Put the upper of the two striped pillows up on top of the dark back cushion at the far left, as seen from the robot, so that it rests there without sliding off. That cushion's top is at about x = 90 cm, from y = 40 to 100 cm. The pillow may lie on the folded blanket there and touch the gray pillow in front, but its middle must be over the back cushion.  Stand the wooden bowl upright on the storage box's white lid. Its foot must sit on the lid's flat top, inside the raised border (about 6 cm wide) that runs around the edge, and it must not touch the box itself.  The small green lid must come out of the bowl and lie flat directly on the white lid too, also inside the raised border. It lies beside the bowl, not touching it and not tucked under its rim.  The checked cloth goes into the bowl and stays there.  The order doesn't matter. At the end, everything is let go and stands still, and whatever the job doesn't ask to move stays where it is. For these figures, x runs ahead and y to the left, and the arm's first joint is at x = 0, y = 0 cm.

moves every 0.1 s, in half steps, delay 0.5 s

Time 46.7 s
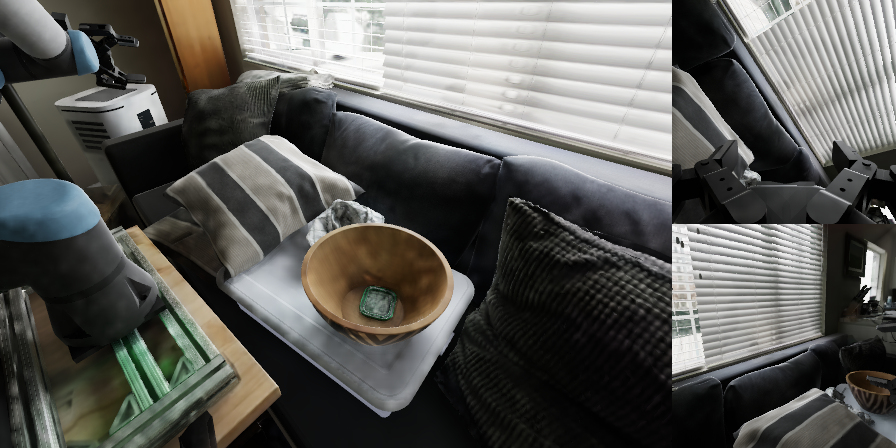C537 R385536465591522536534412468085

R415666546490486471500
R414680530490486469500
R419688511490486469500
R425690493492486468500
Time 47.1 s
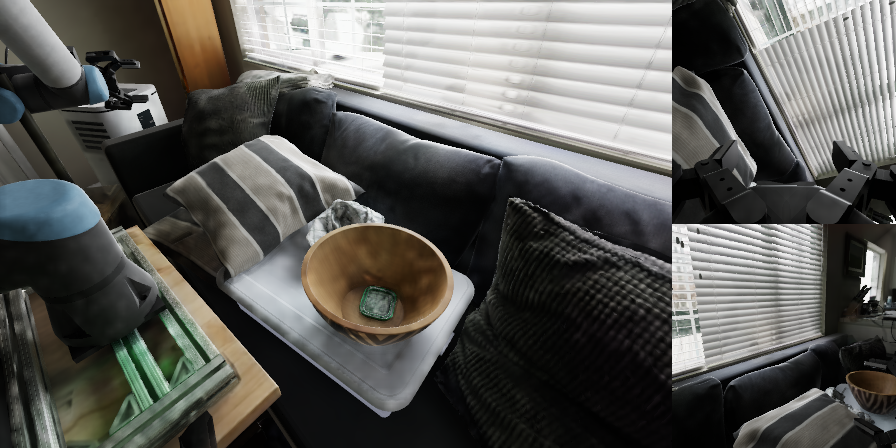C537 R374553476591512539524406474085

R434690476492486470500
R447680461494486472500
R459666451494488474500
R470646446494488476500
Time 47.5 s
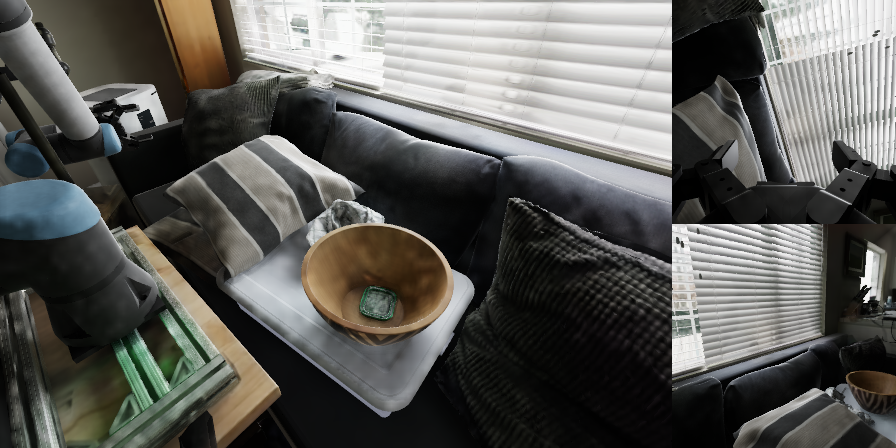C537 R358584482588497547507402481085

R479622449495490480500
R487590459497492486500
R494556472499496492500
R499526486
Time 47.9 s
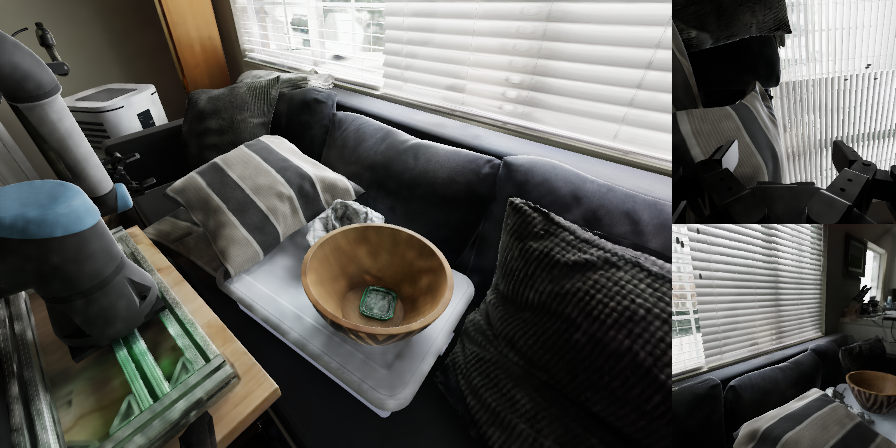C537 R348617477582484555492402484085

R500510494
R500504496
R500504496
R500504498
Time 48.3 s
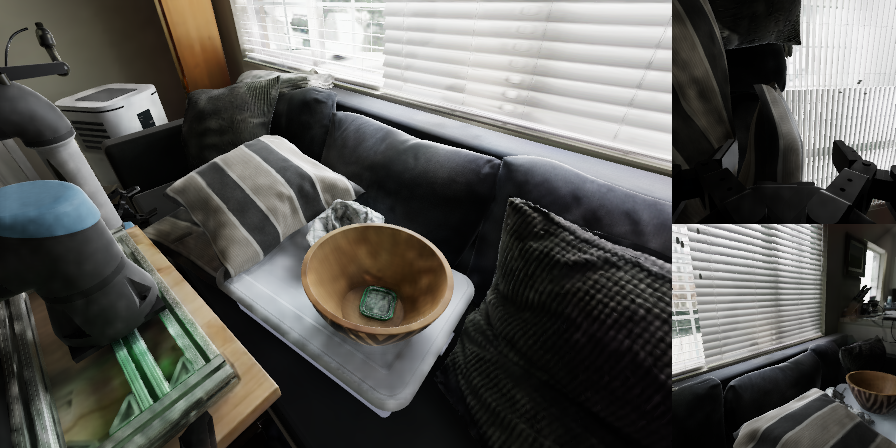C537 R345634469578477559483403486085

R500504498
R500504498
hold
hold
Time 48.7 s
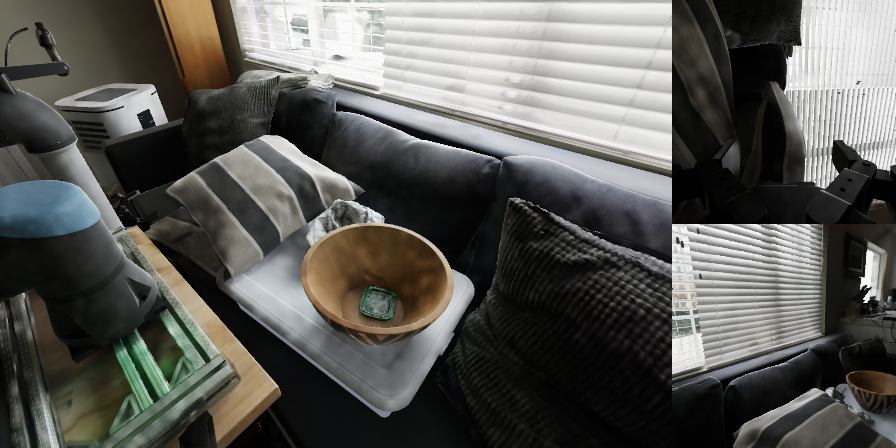C537 R345635469578477559482403486085

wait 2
R548498527498512500500
R639492571498532498500
R680488586498542498500
R622488554500528498500
R539492517500508500500
R502496502
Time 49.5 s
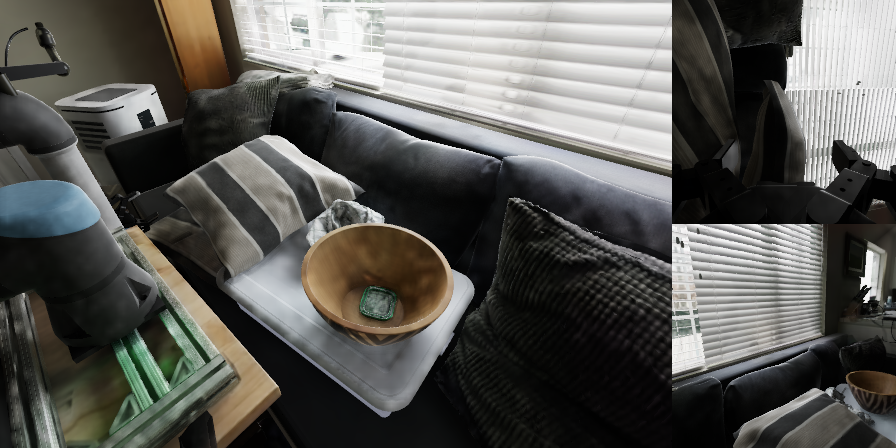C537 R346635469578477558482403486085

R502496504
R502496504
R502496504
R502496502
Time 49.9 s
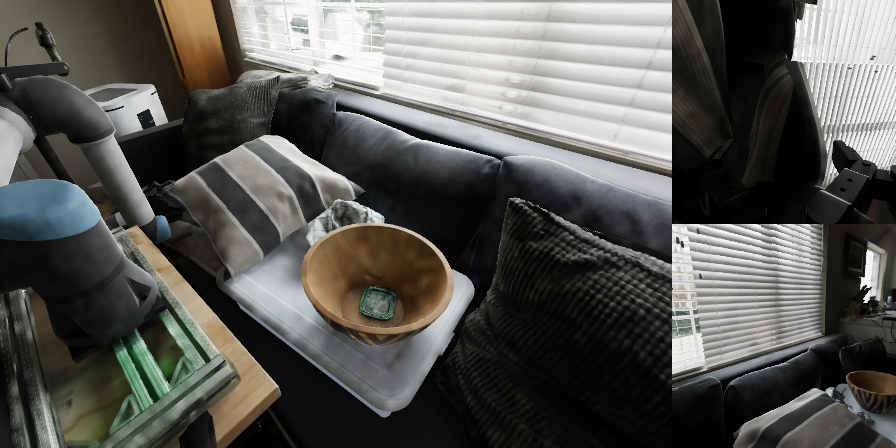C537 R369634480587477544479403491085

hold
hold
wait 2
R500500500500502500460
R500500500500500500460
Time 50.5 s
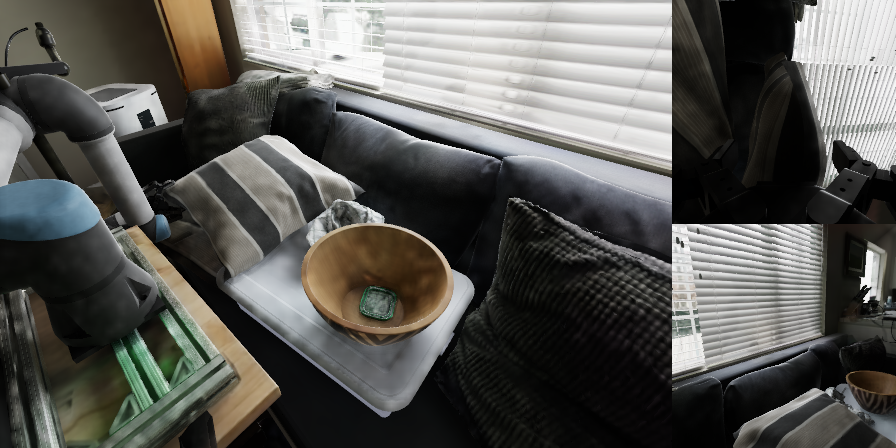C537 R369634480587477544479403491085

R500502500500500500460
R500502500500500500460
R500500500500502500460
R500500498500500500460
R500502498500500500460
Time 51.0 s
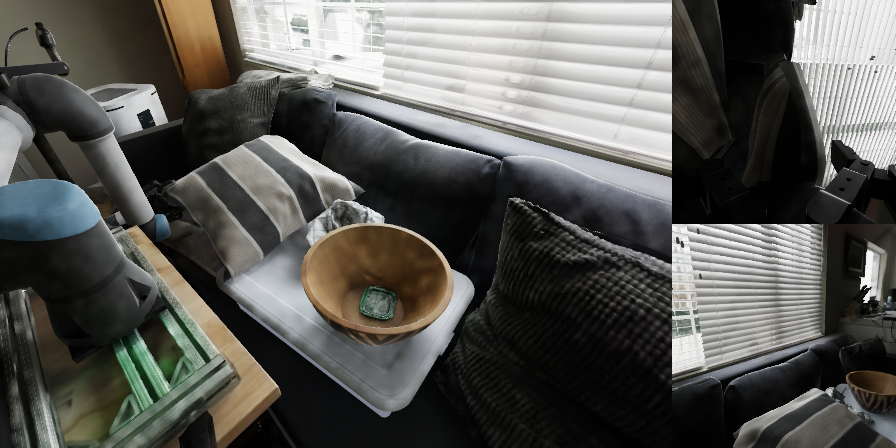C537 R369634480587477543479403491068

R500500500500500500460
hold
hold
hold
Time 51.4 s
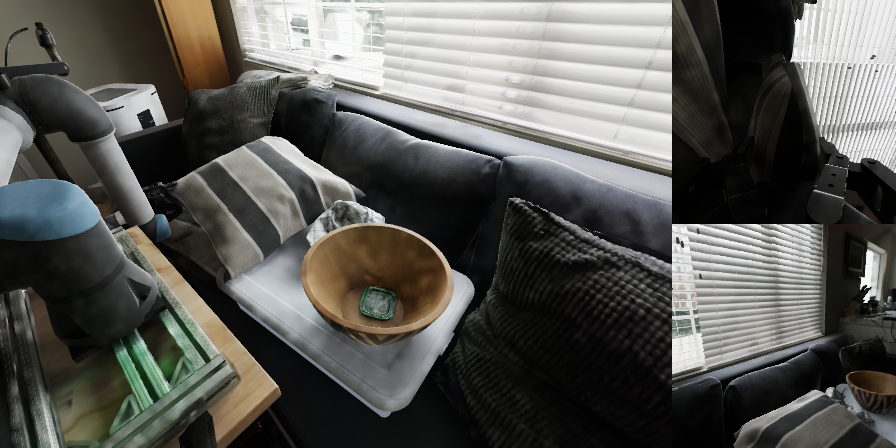C537 R369634480587477543479403491054

hold
R500488500
R500476500
R500466500
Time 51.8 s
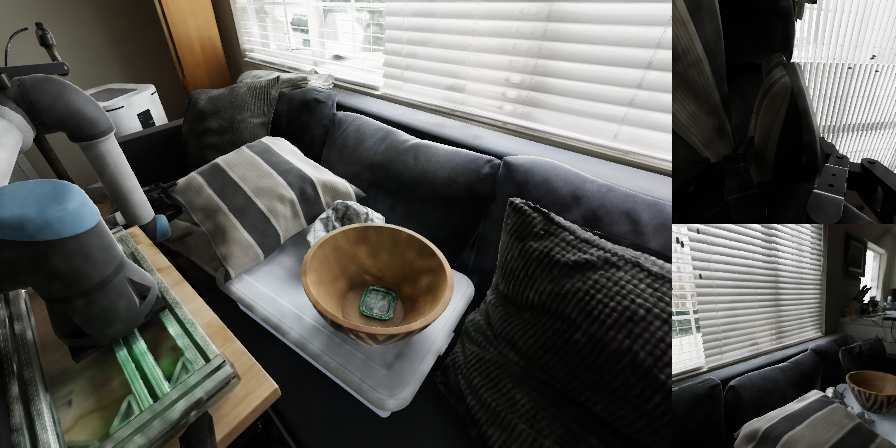C537 R369634480587477543479403491054

R500472502
R500484502
R500494502
hold
hold
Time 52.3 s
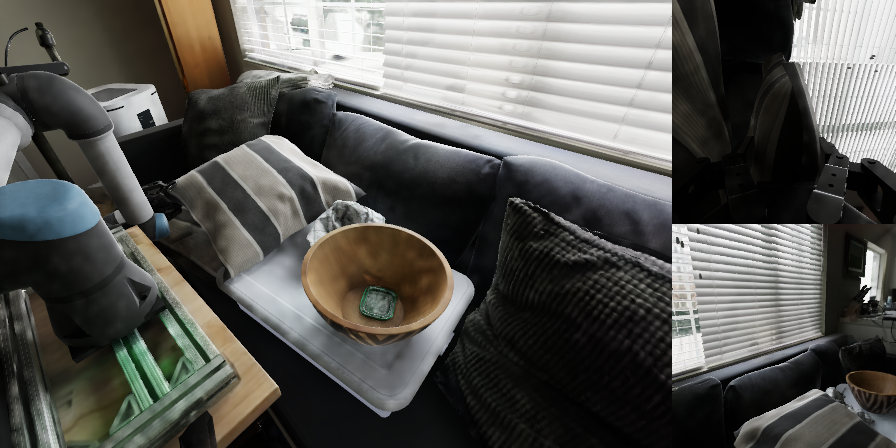C537 R369631480587477543479403491054

hold
hold
hold
R500492502
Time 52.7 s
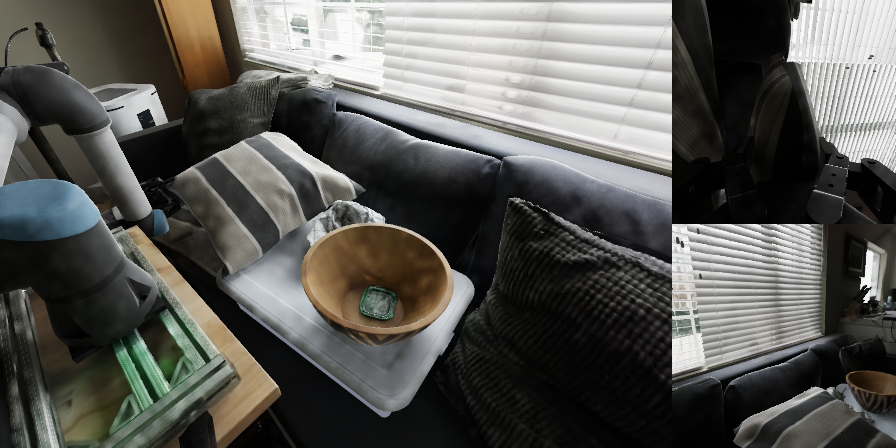C537 R369629480587477543479403491054

R500474506502498496490
R501446514504498494490
R501416520505496490490
R502390526505494490490
R504372526505492488490
R506356524505488486490
R509348519503486486490
R511342515503482486490
R513344507501480488490
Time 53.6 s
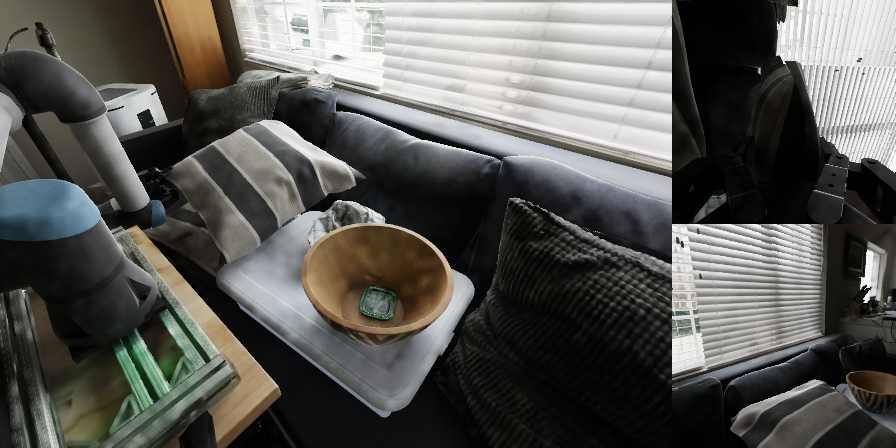C537 R369616483585472545474404488054

R514350497501478490490
R515362485499476492490
R516376475498474494490
R518392467496472496490
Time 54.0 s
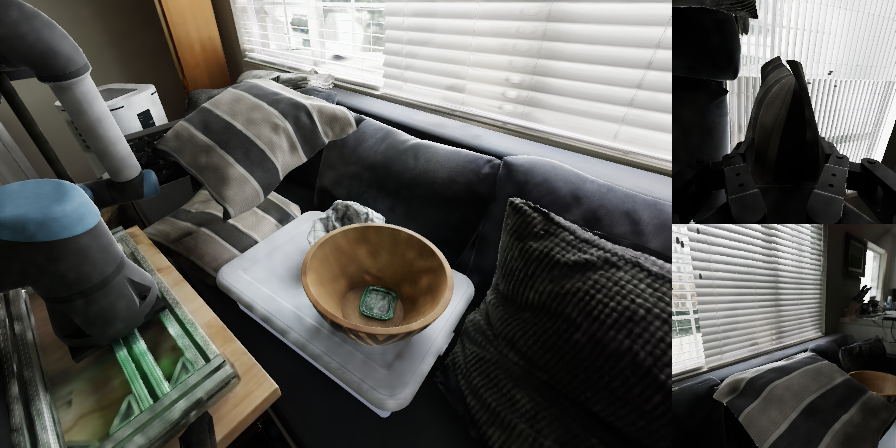C537 R371589487578464551467407484054

R517410459494474500490
R515430453492474503490
R513446449490476505490
R511460449490478505490
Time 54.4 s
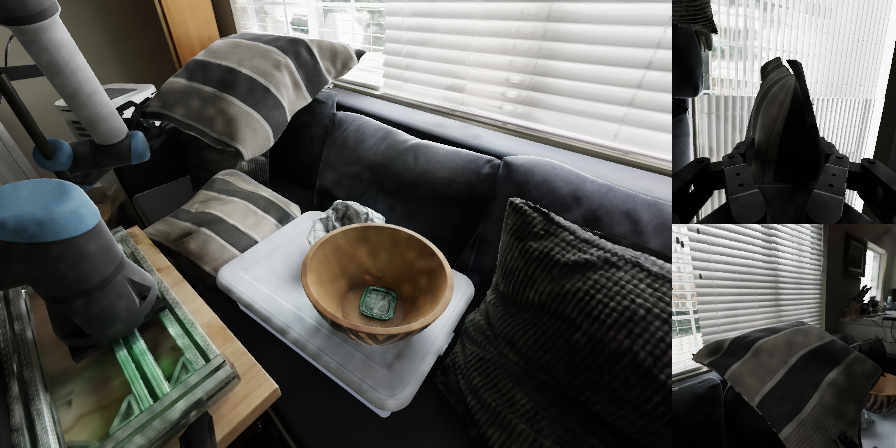C537 R373563485567460563464409479054

R509472453492482507490
R507484459492486507490
R506490468494490506490
R505494480496494504490
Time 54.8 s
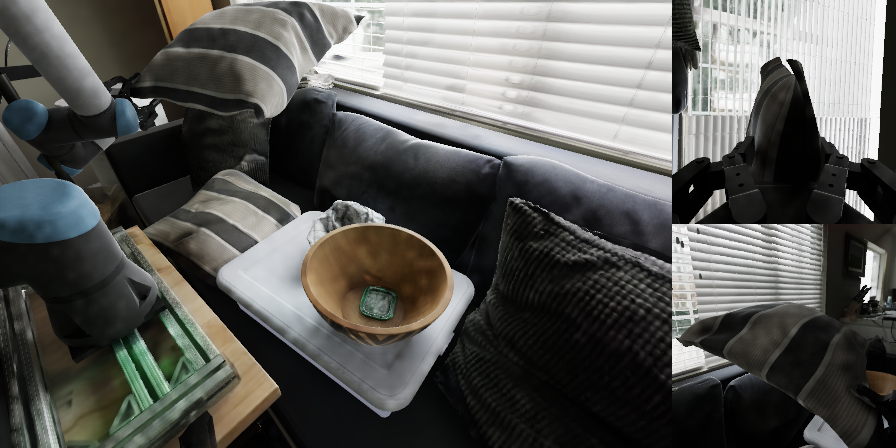C537 R376549477555464575469407478054

R501498492
hold
hold
hold
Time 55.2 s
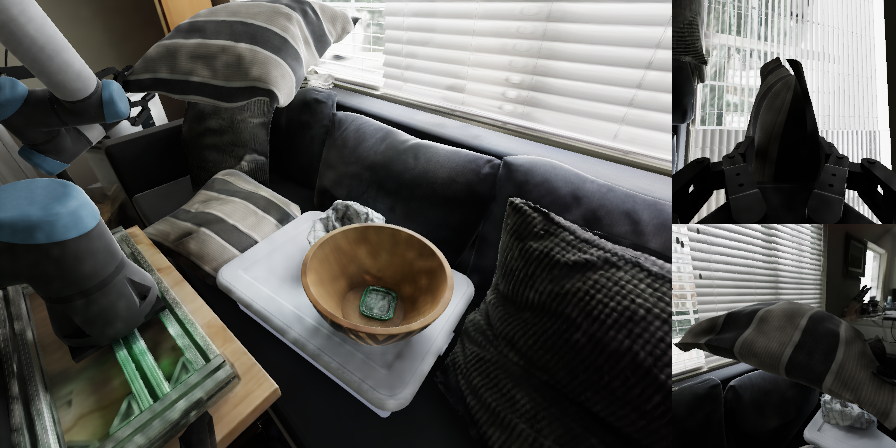C537 R378545469549470582475405481054

hold
R498500506
R495496520500496498490
R491492545500492496490
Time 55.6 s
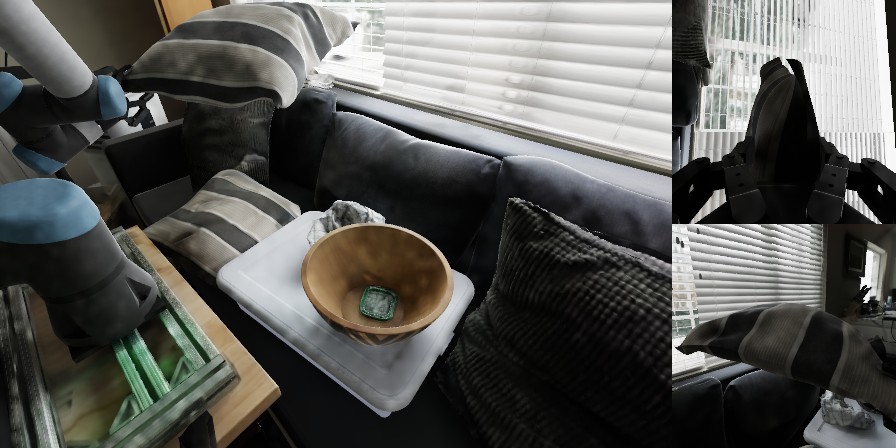C537 R378545468548471583476405481054

R489488569500488494490
R486486593500486494490
R487484611497482492490
R489484627495476492490
R491484639495474492490
R496488649495472492490
R502492652493470492490
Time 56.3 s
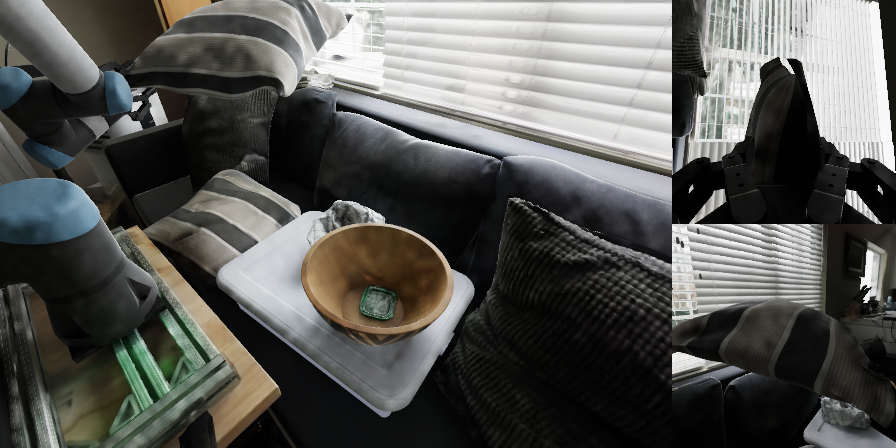C537 R376543479542470586474406479055

R512496654490466495490
R520498649490466497490
R532502644488464499490
R541506634488464499490
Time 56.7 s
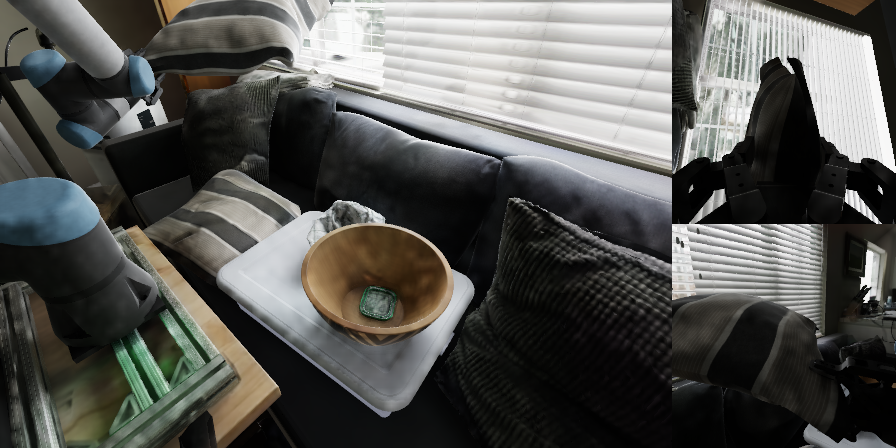C537 R374540503526470592473406477055

R550510623486464501490
R557512608484464501490
R566514592484464503490
R573512575484464505490
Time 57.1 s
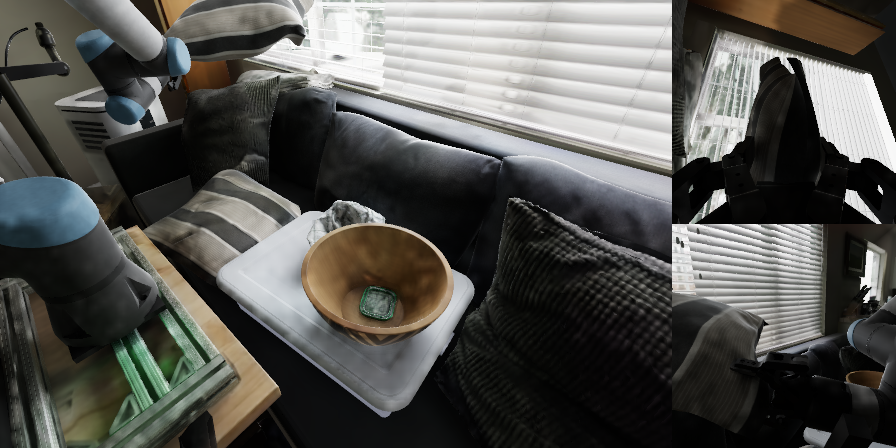C537 R377539530505476597475406478055

R576512559484466507490
R577510543485468509490
R576508529485470509490
R575508517487474509490
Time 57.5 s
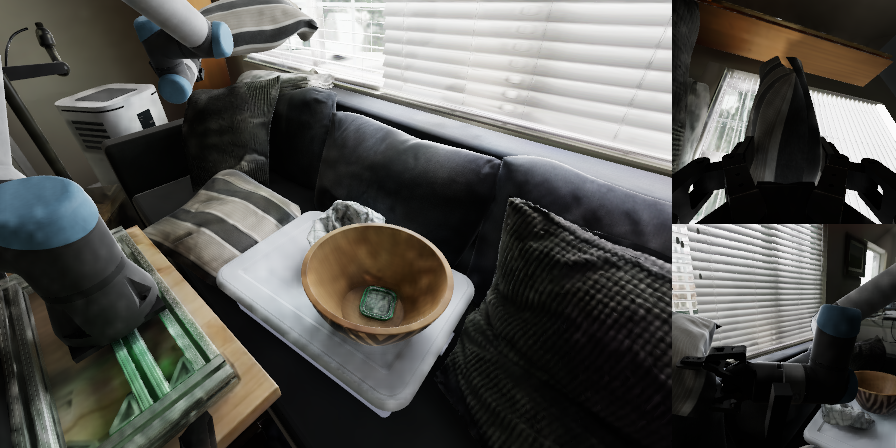C537 R386541551481486597481403482055

R571506507487476509490
R564504500489478509490
R556502496490480507490
R548502495492486505490
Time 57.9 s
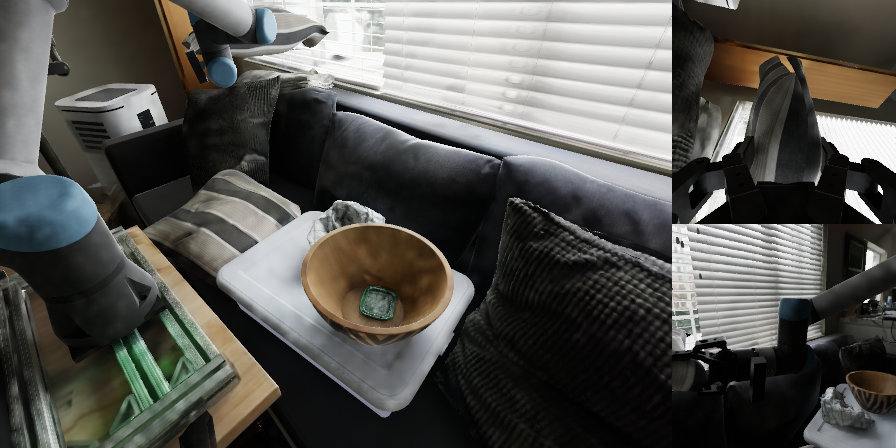C537 R398543559464493593488401488055

R536502496494490504490
R522502497496494504490
R510502499
R506500502
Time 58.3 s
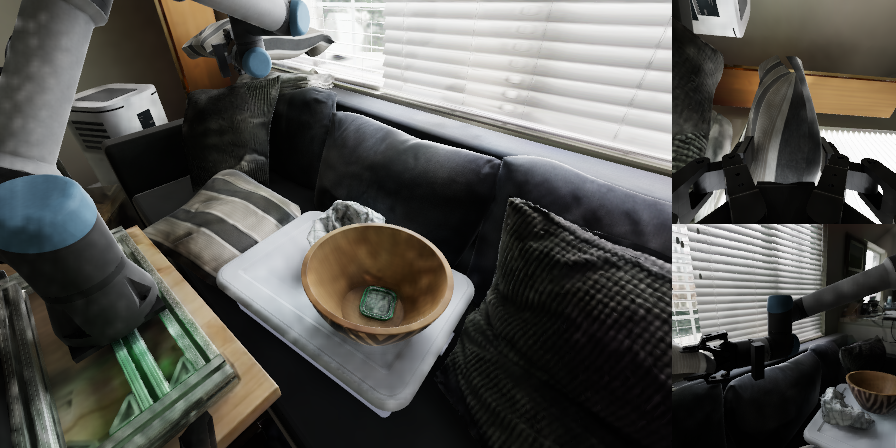C537 R411544559448498586496400495055

R504500502
R504500502
hold
hold
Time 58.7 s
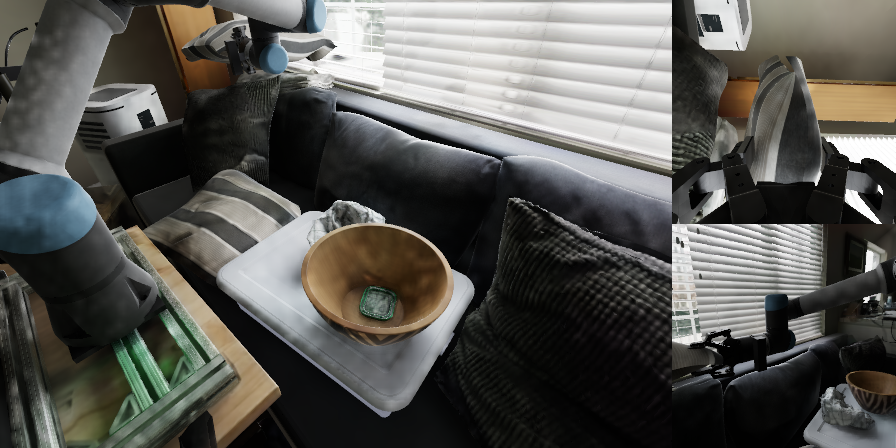C537 R415544558444499583498400498055

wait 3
R522532523504500496490
R560594560507500489490
R573620571509500487490
R547582545505500492490
R513526511
hold
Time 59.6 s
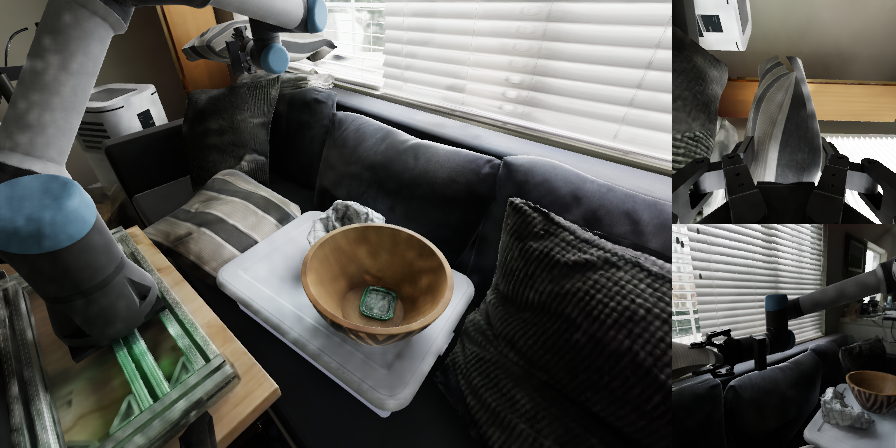C537 R417545559444499583498400498055

hold
hold
R500500500500500500530
R500500500500500500530
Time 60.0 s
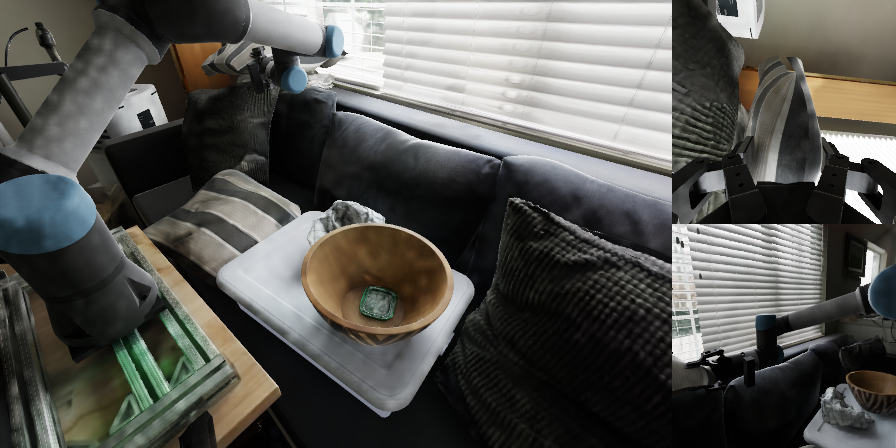C537 R426560568444499583492401494055

R500500500500500500530
R500500500500500500522
R500500500498500500511
hold
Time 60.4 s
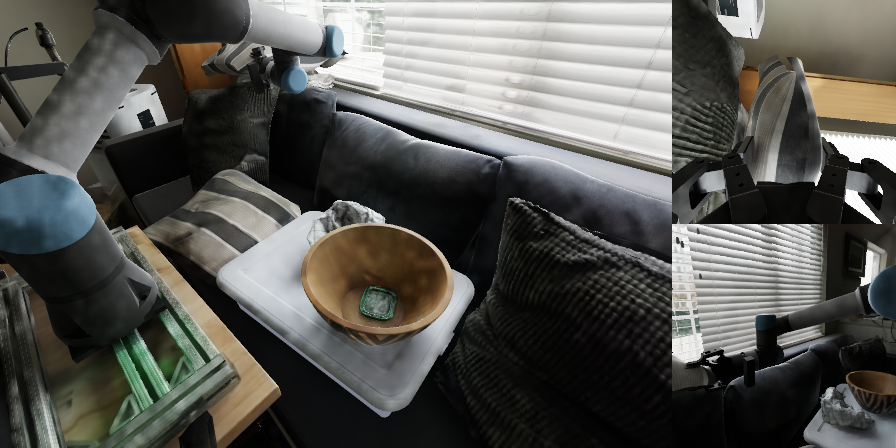C537 R426560568444499583492401493055

hold
hold
hold
hold
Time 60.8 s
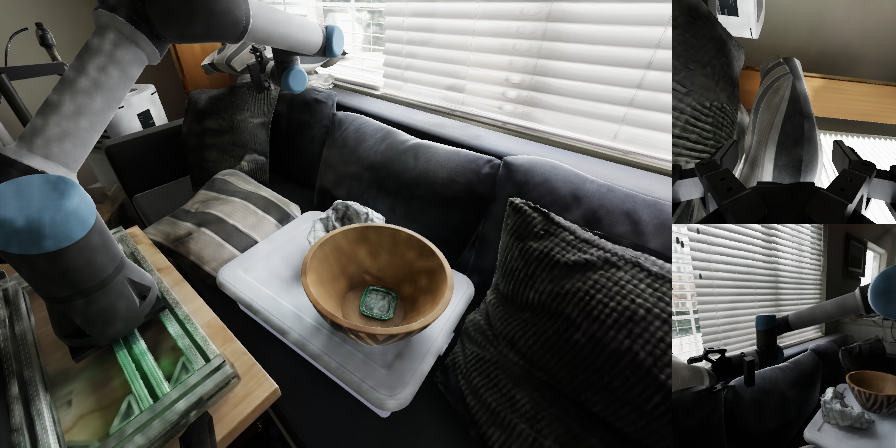C537 R426560568444499583492401494085

hold
hold
hold
hold
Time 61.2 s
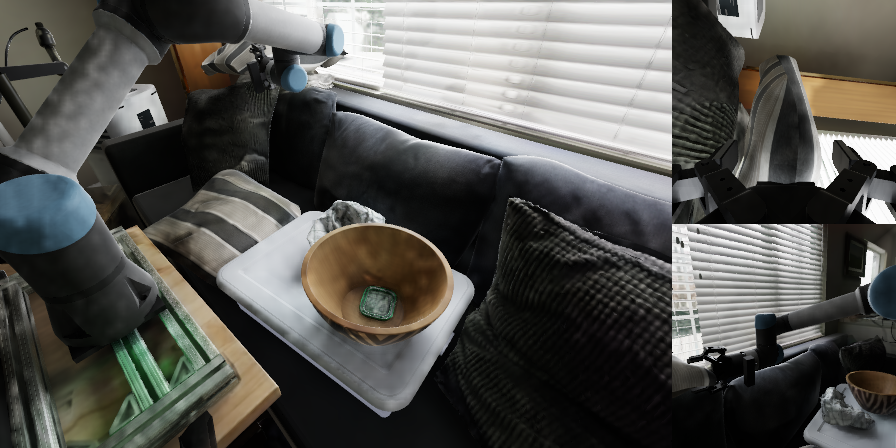C537 R426560568444500583492401494085

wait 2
R517502479
R552504432
R577506387
R569500391
R534496440
R509492483
R498492500
R498492500
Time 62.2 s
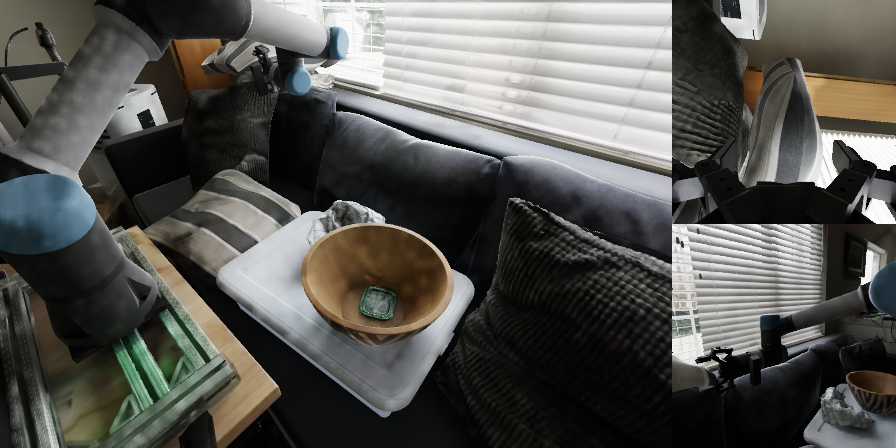C537 R433562558444500583492400495085

R498494500
R498496500
hold
hold
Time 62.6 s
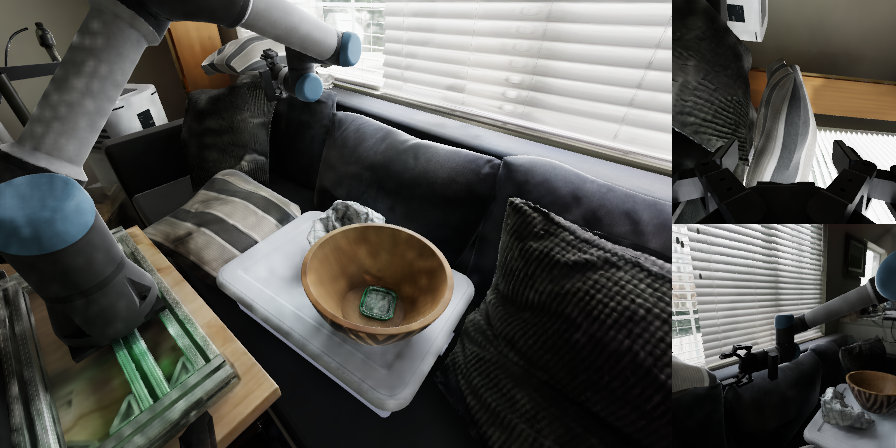C537 R438562551444500583492400494085

hold
R510502497498504502500
R543508491493514509500
R595518478483528517500
